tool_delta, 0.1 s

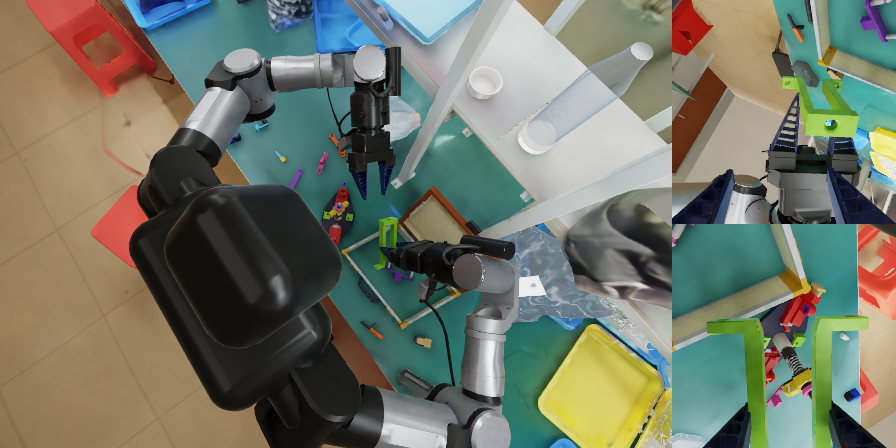R 139 830 129, -49 83 25, -86 -41 -31, 46. L 89 732 247, 5 56 -82, 81 46 37, 59. Camera 1044, 0 97 23, 100 0 0

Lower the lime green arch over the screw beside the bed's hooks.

R467547499491499494454 L500500500500500500501
